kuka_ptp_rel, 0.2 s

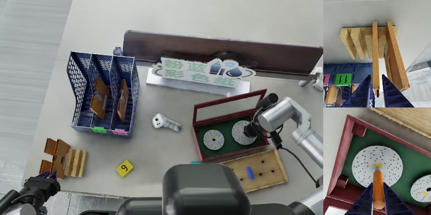R joints -42 -69 47 -95 -72 71 86, 372 -319 78, 2 1 -100, -61 79 0, 18. L joints 56 50 32 -122 84 39 -61, 201 470 135, 54 -7 -84, 12 99 0, 21. Camera 71 49 1255, 33 0 -94, -2 -100 0

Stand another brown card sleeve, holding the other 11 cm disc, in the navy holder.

R: PTP_REL {A1 -0.02, A2 -0.12, A3 -0.06, A4 -0.20, A5 -0.05, A6 0.06, A7 0.10}
R: GRIP(0.0)
L: PTP_REL {A1 0.05, A2 0.03, A3 0.16, A4 -0.01, A5 0.02, A6 0.02, A7 -0.04}
L: GRIP(22.1)
